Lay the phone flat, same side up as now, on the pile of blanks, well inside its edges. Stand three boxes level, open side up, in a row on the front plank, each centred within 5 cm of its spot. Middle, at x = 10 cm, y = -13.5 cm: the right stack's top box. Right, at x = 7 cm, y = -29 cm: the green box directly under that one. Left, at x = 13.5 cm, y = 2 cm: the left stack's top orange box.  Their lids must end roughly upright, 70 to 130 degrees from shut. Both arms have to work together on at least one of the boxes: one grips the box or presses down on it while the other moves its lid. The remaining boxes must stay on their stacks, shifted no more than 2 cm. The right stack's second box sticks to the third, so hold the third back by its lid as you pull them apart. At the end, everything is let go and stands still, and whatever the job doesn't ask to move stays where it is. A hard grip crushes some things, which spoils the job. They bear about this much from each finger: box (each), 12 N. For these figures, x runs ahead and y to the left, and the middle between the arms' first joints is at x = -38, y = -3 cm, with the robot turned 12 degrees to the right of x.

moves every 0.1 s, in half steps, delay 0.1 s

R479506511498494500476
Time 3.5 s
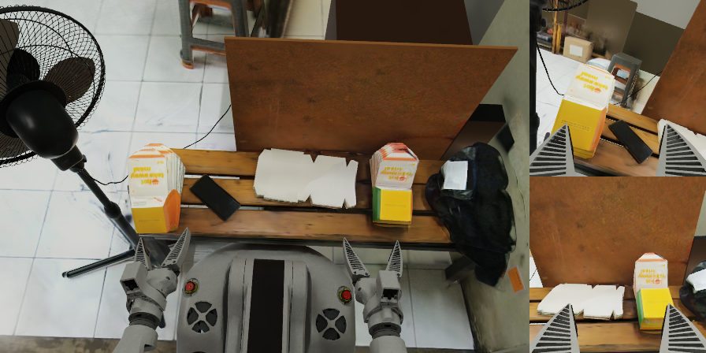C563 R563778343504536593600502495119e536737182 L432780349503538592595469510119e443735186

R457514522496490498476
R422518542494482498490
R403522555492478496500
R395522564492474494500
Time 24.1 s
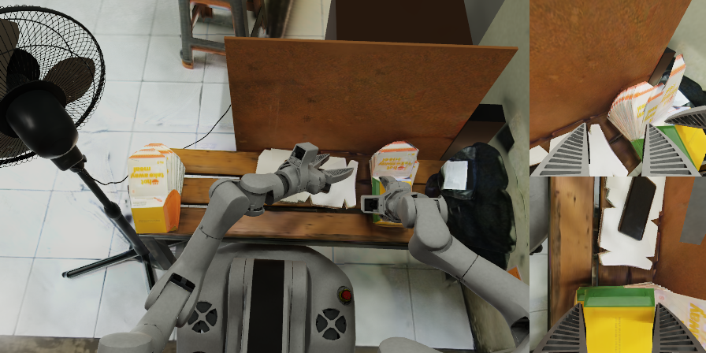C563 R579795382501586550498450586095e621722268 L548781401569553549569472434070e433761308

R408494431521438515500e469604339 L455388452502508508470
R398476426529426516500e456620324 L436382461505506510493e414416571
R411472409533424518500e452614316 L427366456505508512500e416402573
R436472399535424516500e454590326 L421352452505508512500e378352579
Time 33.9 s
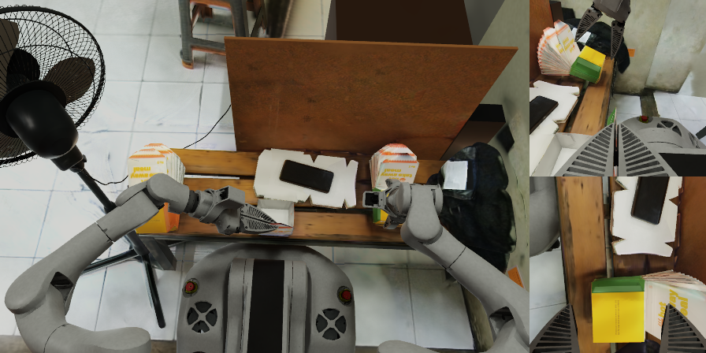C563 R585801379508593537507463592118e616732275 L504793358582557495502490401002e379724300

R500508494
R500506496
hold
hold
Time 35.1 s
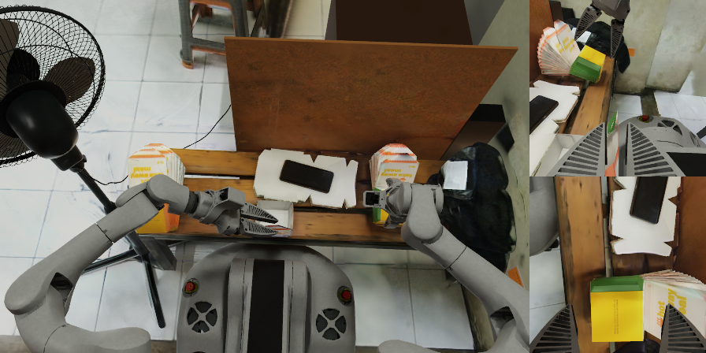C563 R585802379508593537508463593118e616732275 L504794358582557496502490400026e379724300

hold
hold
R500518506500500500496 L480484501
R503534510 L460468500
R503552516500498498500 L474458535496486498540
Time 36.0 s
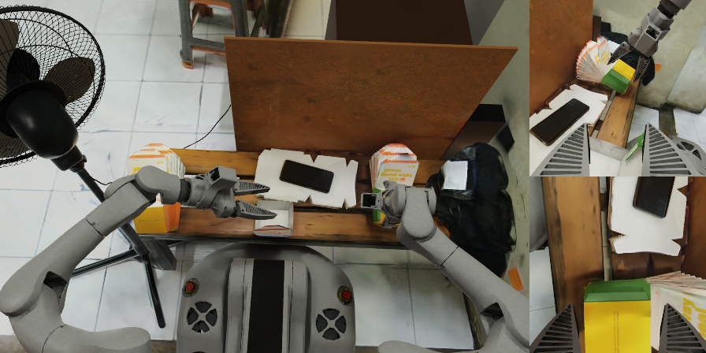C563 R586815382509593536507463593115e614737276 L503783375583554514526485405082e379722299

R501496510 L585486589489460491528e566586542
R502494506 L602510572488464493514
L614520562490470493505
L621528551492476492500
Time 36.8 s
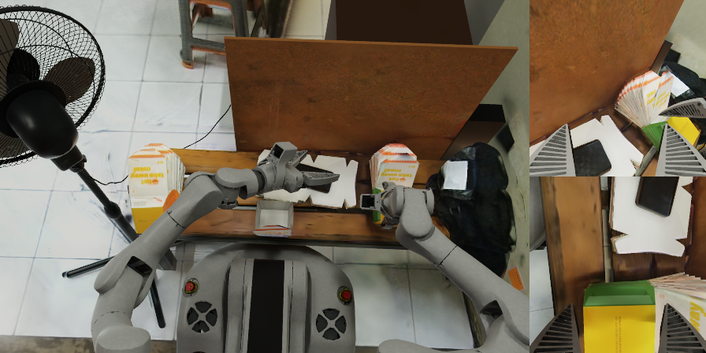C563 R586817383508593536507463593115e614736277 L541790406573551546564472428118e413748315

R502490508 L618536542496484494500
L596534539498490496500
R498504498 L576528538500494498500
L552522535
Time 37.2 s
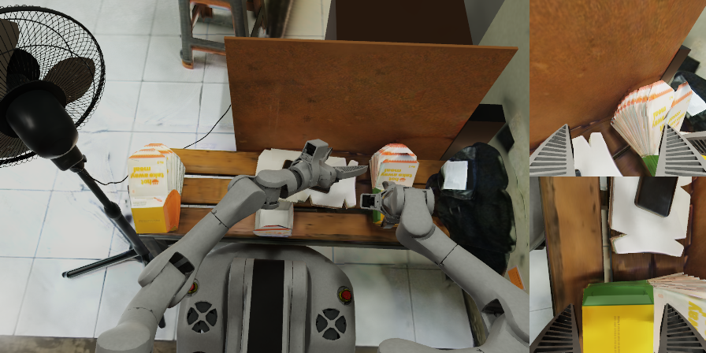C563 R586816384509593537507463593115e614735277 L561799414570550551570468436118e434750319

L543516526
L533516522
L531518516
L524508505
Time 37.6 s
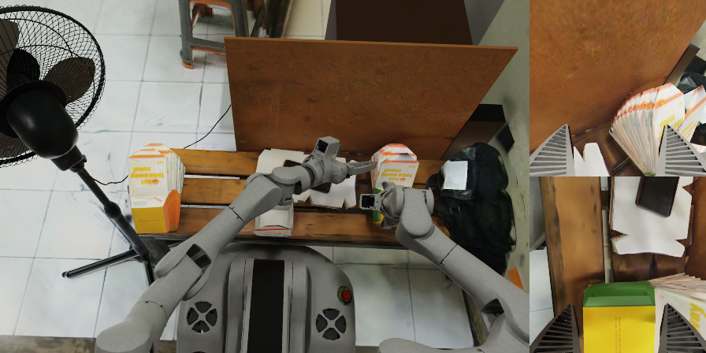C563 R586816384509593537507463593115e614735278 L569804419569550552571468437118e443746322

Re504488502 L518498493
Re504488502 L509494489
R502490508 L507494488
L505510490
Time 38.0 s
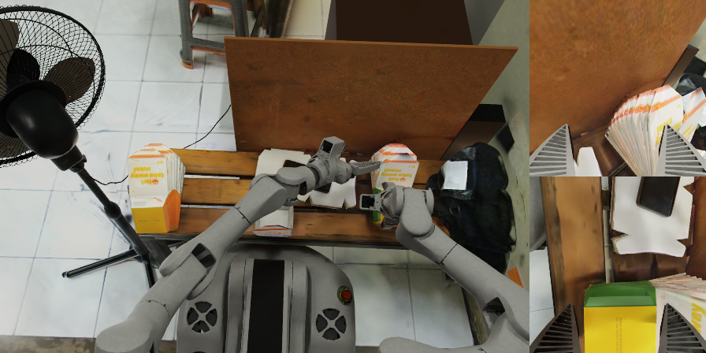C563 R586816384509593537507463593115e615734278 L571803419569549553571468437118e446746322

R500504496 L504524496
R500504496 L504536498
R500502496 L504540498
L506530500
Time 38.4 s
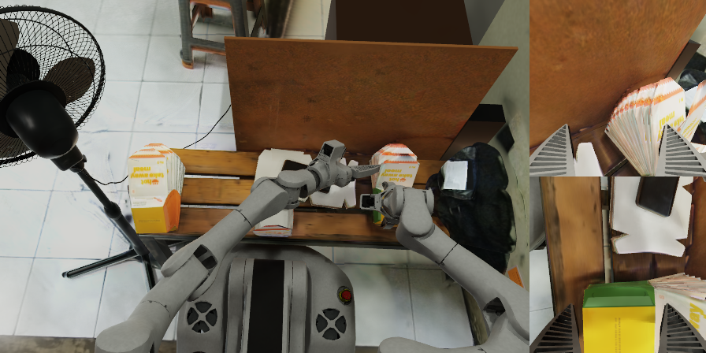C563 R586816383509593537507463593115e615734278 L572807418569550552571468437118e447746322

L506520500
L506508500
hold
hold
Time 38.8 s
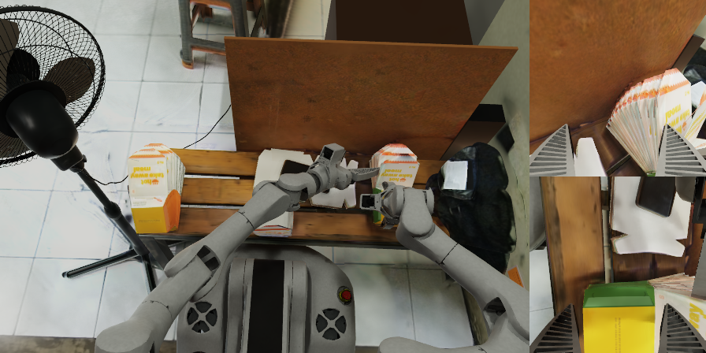C563 R586816383509593537507463593115e615733278 L573811418569550552571468437118e449746322

hold
hold
hold
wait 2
R500500500500500498474
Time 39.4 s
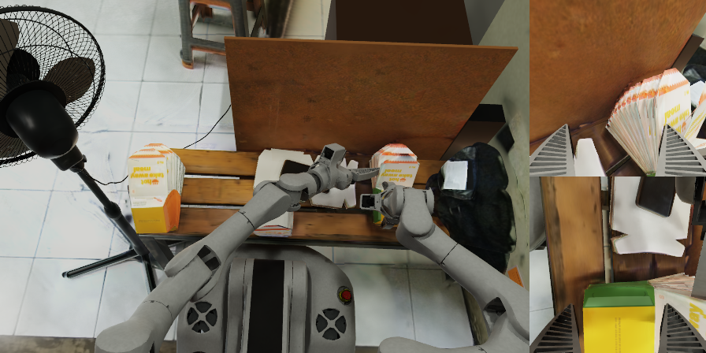C563 R586816383509593537507463593115e615733278 L573811418569550552571469437118e449746322

R500500500500500498474
R498500500500498500490
hold
hold
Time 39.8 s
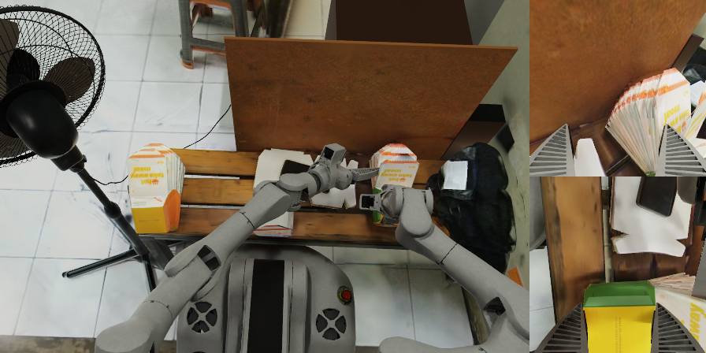C563 R586816383509593537506463593091e615733278 L573811418569550552571469436118e449746322

hold
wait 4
L502502502
L502502502
L504502502
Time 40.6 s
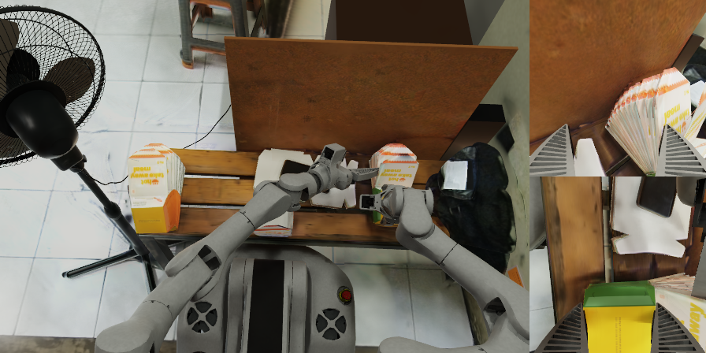C563 R586816383509593537506463593091e615733278 L573811418569550552571469436118e450745322

L504502502
L504502504
L502502504
L500500500
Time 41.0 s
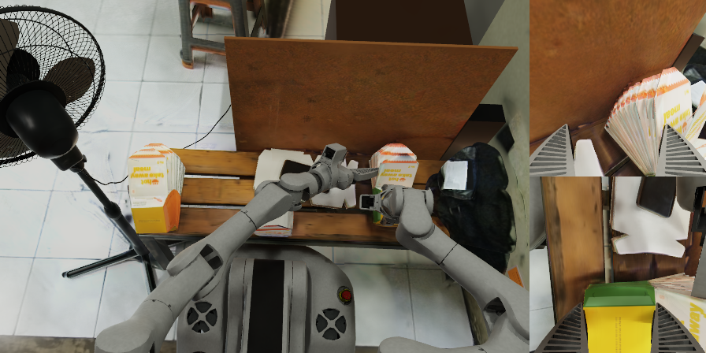C563 R586816383509593537506463593091e615733278 L574812419569550552570469436118e451745322

L500500500
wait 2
R500496498
R500494494
R500490492
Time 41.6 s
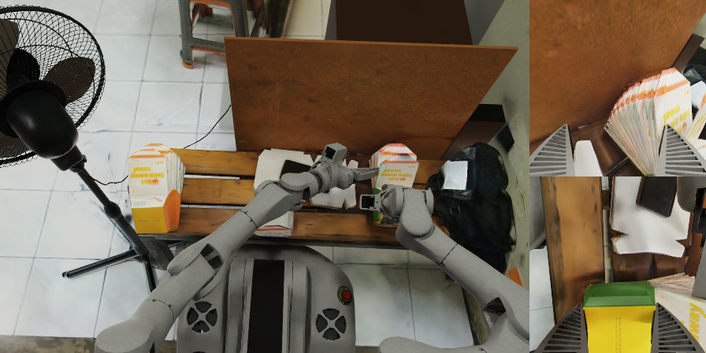C563 R586816383509593537506463593091e615733278 L574812419569550552570469436119e451744322

R499488490
R499484490
R499480488
R500484494
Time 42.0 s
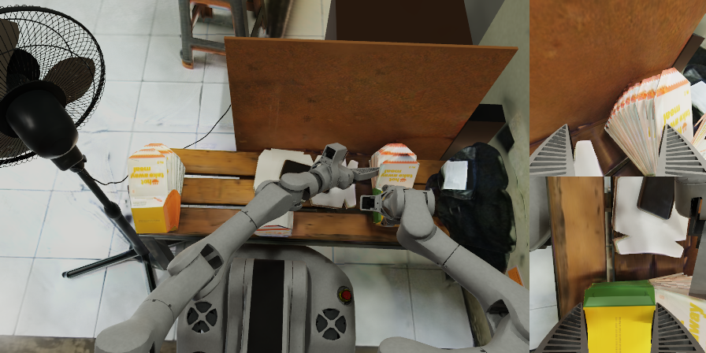C563 R586813382509593537505463593091e616732277 L574812419569550552571469436119e451744322

R500492498
R500496502
R500496502
R502496502
R502496502
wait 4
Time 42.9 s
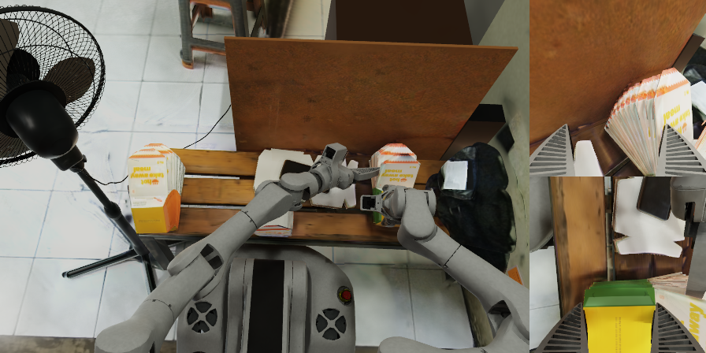C563 R585812381509593537506463593091e616731277 L574812419569550552571469436119e450745322

R500492496 L483488487
R498484494 L465476474
R496480494 L441456453
R498480494 L427444440500502500500
R495476490 L426432432502504504500
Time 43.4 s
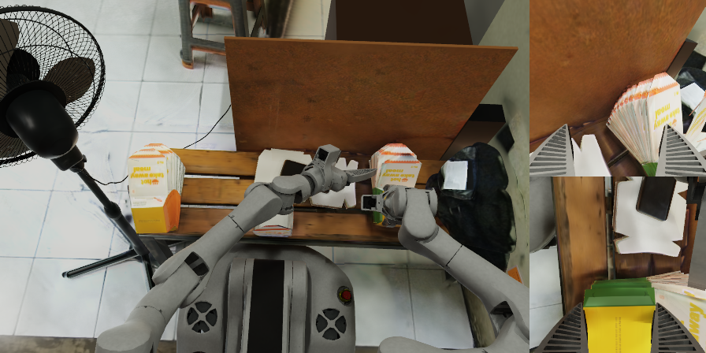C563 R585809380509593536506463593091e617729276 L566804413569549553571469436119e440751318

R493472488502498500500 L430424432504506508500
R469462488512482505500 L442408433507508510460
R451456485521466509500 L448402437509508512460e469510482
R442466471525456509500 L457396438509510512460e483504491
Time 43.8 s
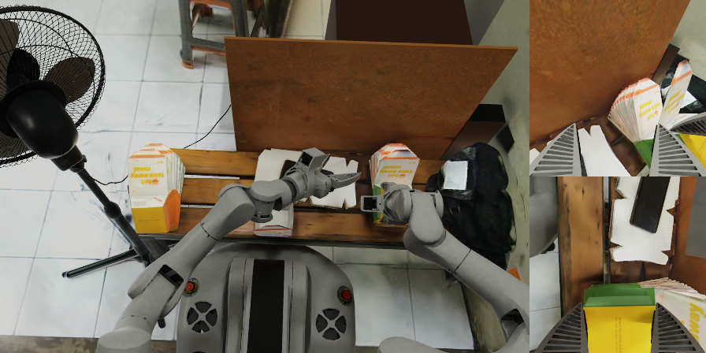C563 R581799380502590544500456590091e619725272 L552787402567551553571476433087e426756313

R435492450521452509500 L462396434509510512461
R412498435523442515500e467608346 L462390436511510511470
R400482429531432518500e452628328 L464386436513512511493e486468529
R411476415535428520500e448620323 L466386436513512511500e461436552
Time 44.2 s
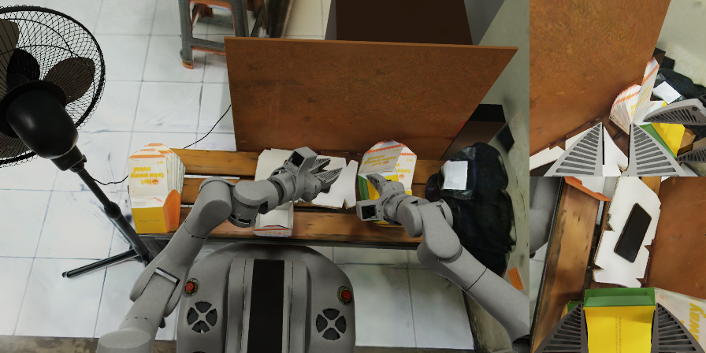C563 R568790383487582556483442580091e620726260 L543766390566554553569486429034e424754313

R437478405535430518500e453592334 L449382449515508513500e372332583
R463496410527444513500e463556370 L477382443513506511500e353242594
R470502428521458509500e475530417 L484386459513498511500e386196578
R479514453508478508500e488512459 L499404484512494505500e451256547
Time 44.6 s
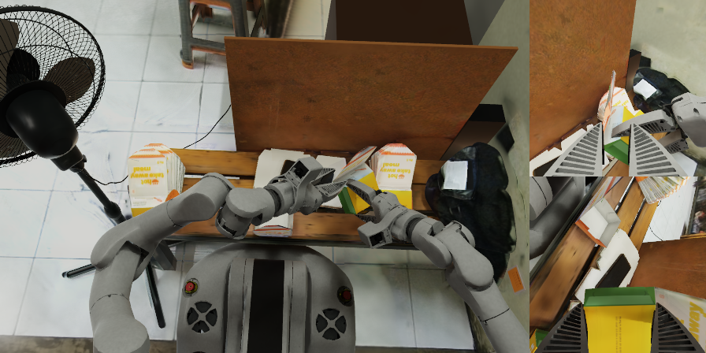C563 R555783374458567561463426556091e615740242 L542750374567556549562494422034e410729326

R493512480500494504500 L516422495510494501500e494326528
R500506494 L514444503508496498500
R498502498 L508470500
R498502498 L504494494
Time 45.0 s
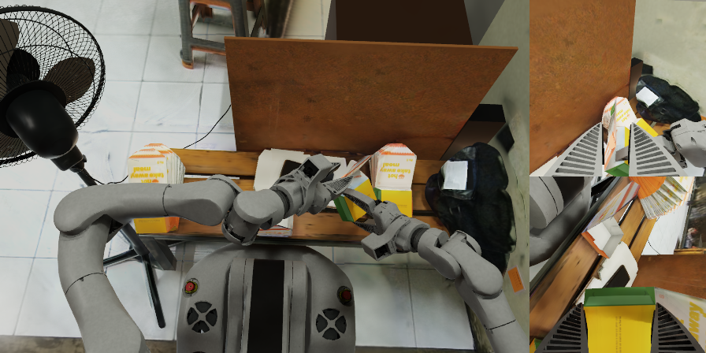C563 R553784370453565560462424552091e613741238 L544739373564555554565499424034e406699332

R498502496 L504498492
R498502498 L504500492
L504500492
L502500494
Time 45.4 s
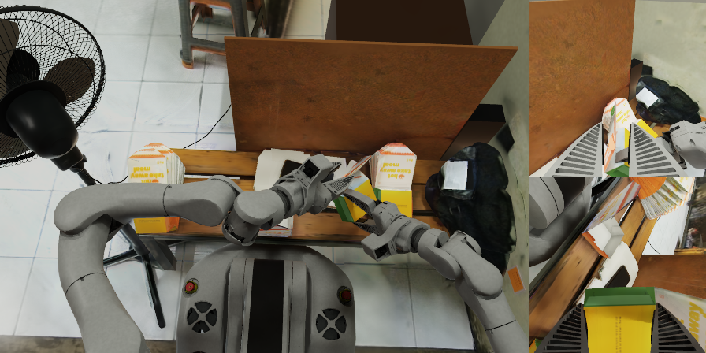C563 R553784370453565560462424552091e613741238 L544739372564555554565499424034e406699332

hold
hold
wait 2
L513512513
L526524527496500498500
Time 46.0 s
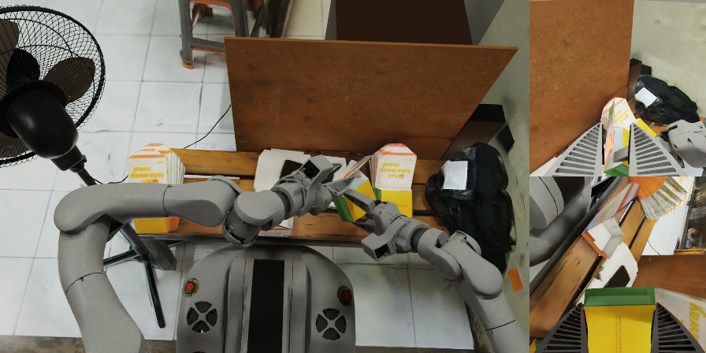C563 R553784370453565560462424552091e613741238 L545739372564555553564499424034e407699332

L539536546496500496500e529496512
L545546554496498498500e537496516
L539524552498496496500
L532518538
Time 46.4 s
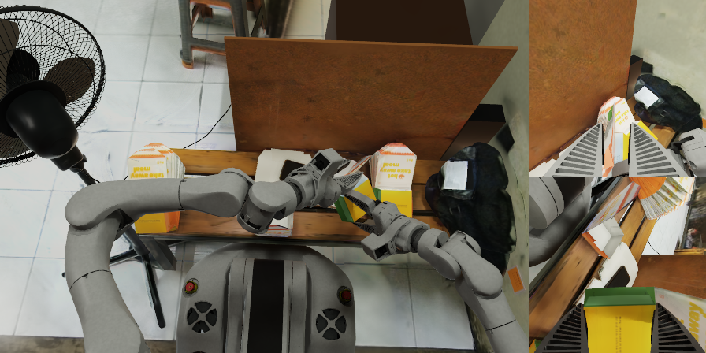C563 R553784370453565560462424552091e613741238 L552747379565556551564495424034e412699334

R498498500502500502500 L509510526494498494500
R496498498506498504500 L493498516490498493500
R494498498510498507500 L477486521483496489494e465484488
R490494499513498511500 L467484528479496485494e457486482
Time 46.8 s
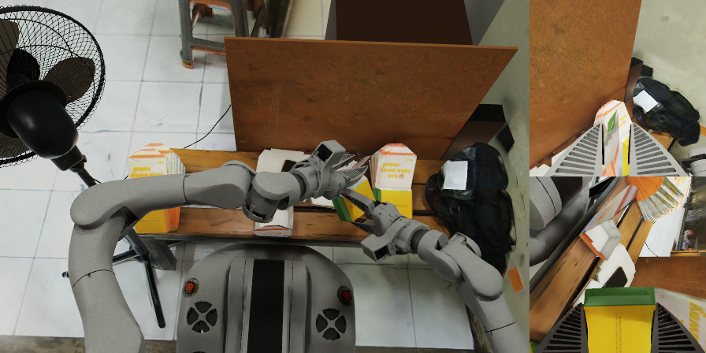C563 R552783370451562561463421549091e612742236 L554748383568556548564487424033e412700334

R486494499515496515500 L454476541475492479489
R484494499519496519500 L448478541471492476492
R482492499521496521500 L440486543466490472500
R478488497523496523500 L432490546462490470500
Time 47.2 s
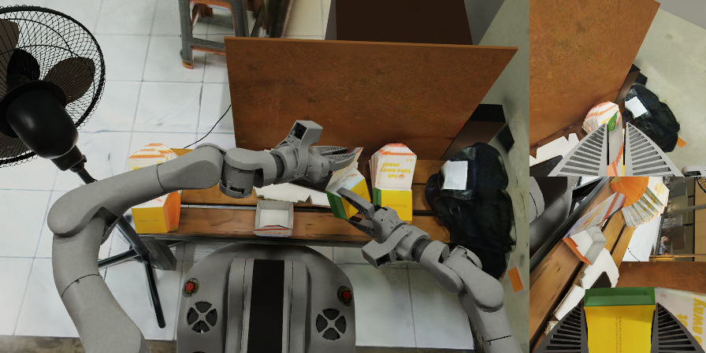C563 R548781370442547567471412538091e608747232 L547743387575553539562463431020e402699330

R476484501525496523500 L428494546460490466500
R474480505527494525500 L424500542460490466500
R474476507527494525500 L424510538460490464500
R476474509527496525500 L426514534460490464500
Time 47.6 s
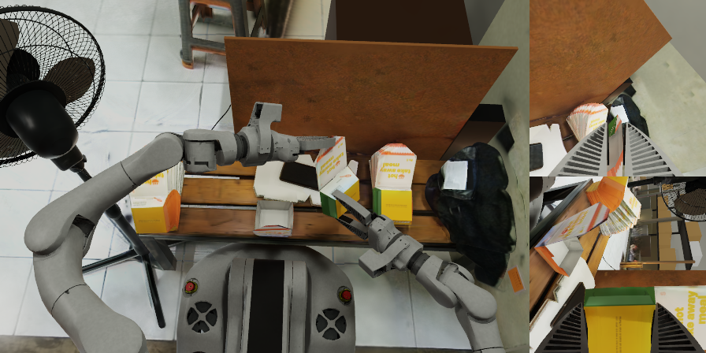C563 R542779370433525570485403520091e601754229 L535739395586541530551431449020e392703322

R474474509527496525500 L429522528460492464500
R475474511527496525500 L435522524464492464500e482544473
R477472513525496523500 L443524517468492468500e487544477
R479472513523496519500 L450534507468496470500
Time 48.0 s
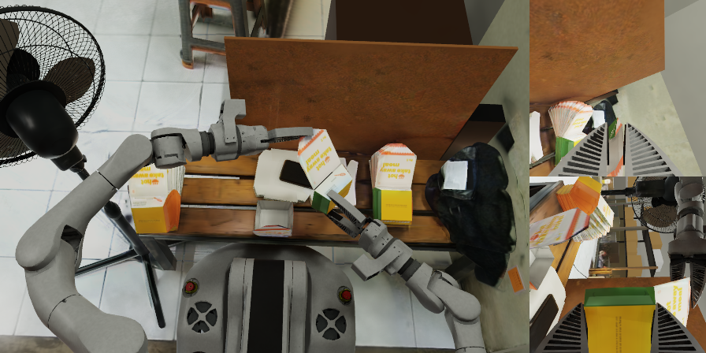C563 R537776370429500570502400502091e593762232 L523740400593524526531409472020e387709317

R483474511521496515500 L460528506475496475493
R484478509517498515500 L466526506479496479493
R488482509513498511500 L476522499483498483500
R492486506508498508500 L482520499487500489500
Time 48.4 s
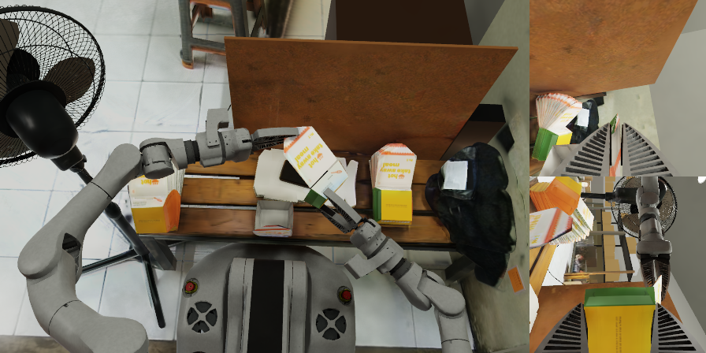C563 R533772372428484567513401490091e588767238 L516743401596511526514402488013e387714315

R496490506506500504500 L492512498494500494500
R498496504 L498506496
R500496502 L500504496
R500496502
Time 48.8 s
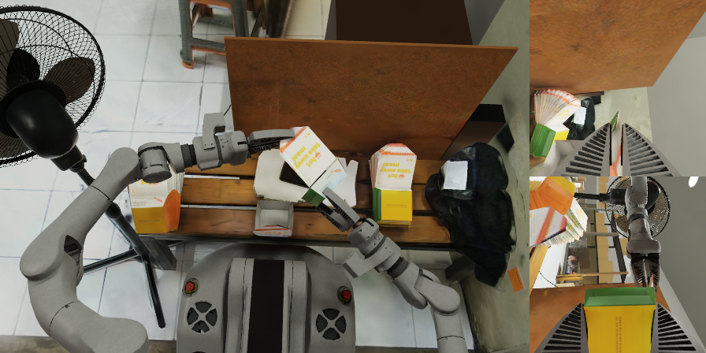C563 R532771372428480566515402487091e586768240 L514745401596508526511401492013e387716314

R500498502
hold
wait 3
L500500502500500500492
L500500502500500500492
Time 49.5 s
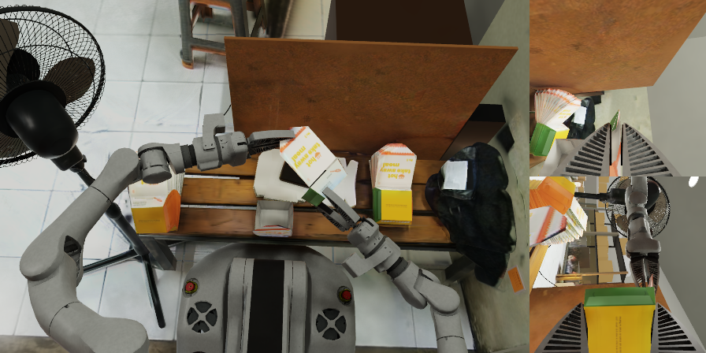C563 R532771372428480566515402486091e586769240 L514745401596508526511401493010e387716314

hold
hold
hold
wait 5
R500500500500500500529
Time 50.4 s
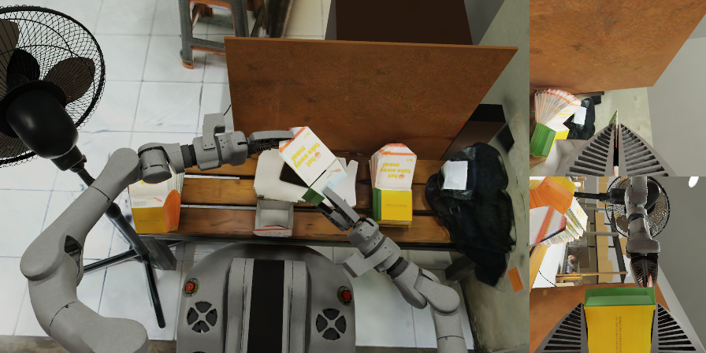C563 R532771372428479566515402486091e586769240 L514745401596508526510401493002e387716314

R500500500500500500529
R500500502500500500516
hold
hold
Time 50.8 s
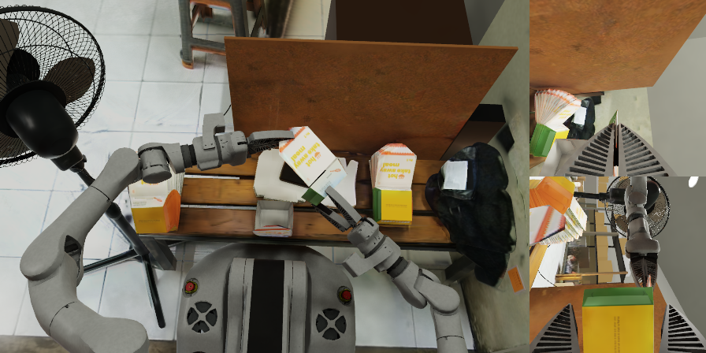C563 R532771372428479566515402486118e586768240 L514745401596508526510401493002e387716314

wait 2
R517506483
R534510468
R561522445494504498500
R580526429490508499500
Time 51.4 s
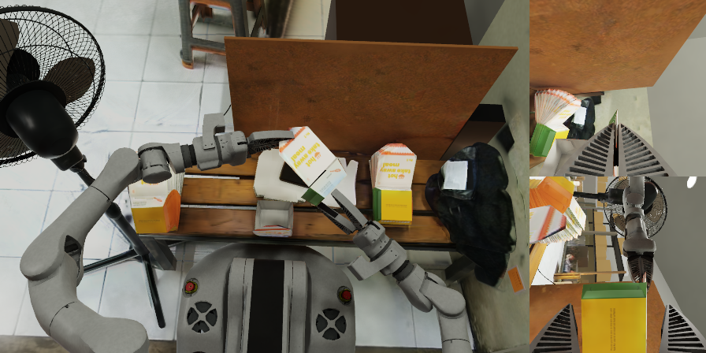C563 R538771369429479567515402485118e588767236 L514745401596508526510401493002e387716315

R594518429480518501500 L507508488510506505500
R603510436470528504500 L517518475521512509500
R597516439466532502500 L526528459533520512500
R593520439468532502500 L533538448543524516500
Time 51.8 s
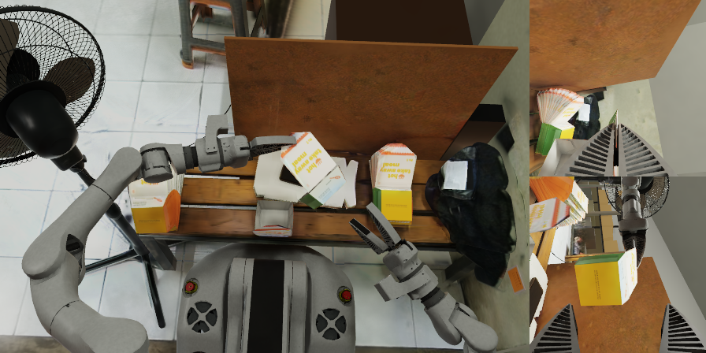C563 R559770358441487580514401495118e591758218 L516748397597510521514403481002e388716315

R569518450474524501500 L537540444545526518500
R548516463480516501500 L541536442545526518500
R523510479490508501500 L541536444547526517500
R503510490 L541538442547526517500
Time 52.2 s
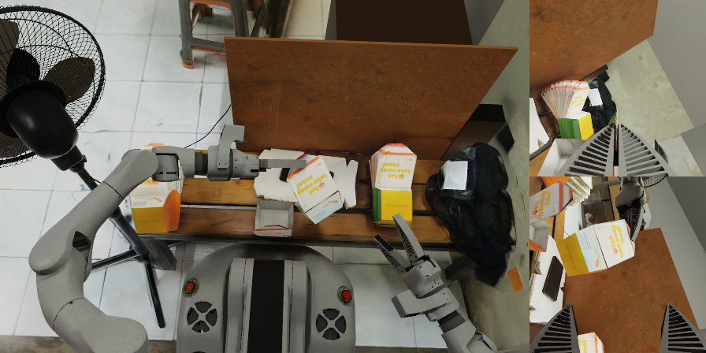C563 R572771351454499589515401507118e588748203 L523758386598520507520417448002e390717318

R498506496 L543536442547528517500e510512505
R498504498 L543536442547528515500e512514507
R498504498 L542540436545528516500
R498504498 L541540438547528517500
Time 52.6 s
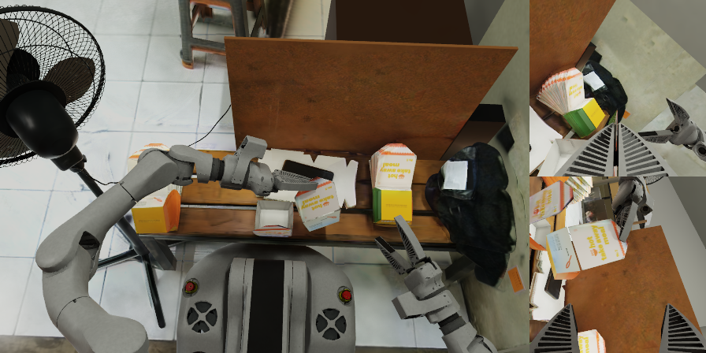C563 R573771350455500589515401507118e588748201 L531767375594533497517443420002e392718319

R498504498 L543534440549528517500
L543532440547528515500
L541538442547528515500
L541546444545526516500
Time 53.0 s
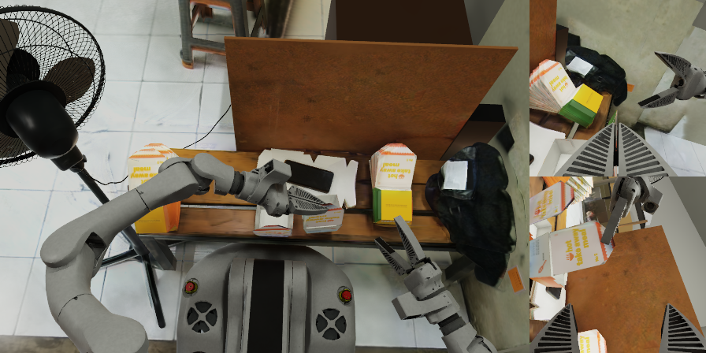C563 R573772350455500589515401508118e588748201 L538777363588547492505475403002e395718321

L530558462529516508500e518532503
L517570481512508501500e516546493
L507566488
L504548492
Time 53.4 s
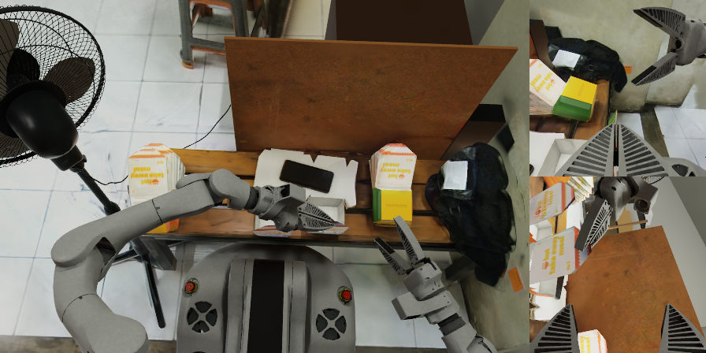C563 R573772350455500589515401508118e588748201 L542789357584554493497492400002e398723322

L502520496
L502508496
hold
hold
